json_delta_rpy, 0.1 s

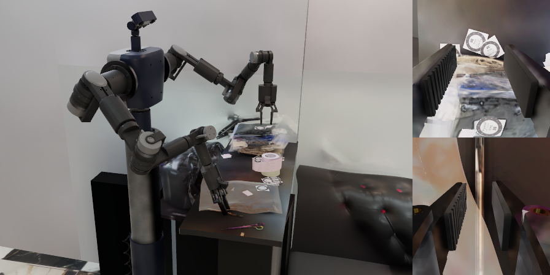R 500 -219 18, 40 -3 -92, -7 -100 0, 22. L 533 349 231, 0 0 -100, -96 -26 0, 43. Camera 944 -1676 892, -32 88 -34, 94 34 0

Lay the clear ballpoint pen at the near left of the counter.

{"right": {"position": {"x": 0.4, "y": 0.9, "z": 0.4}, "rotation": {"roll": 0.2, "pitch": 0.1, "yaw": 0.1}, "grip": 0.16}, "left": {"grip": 0.59}}
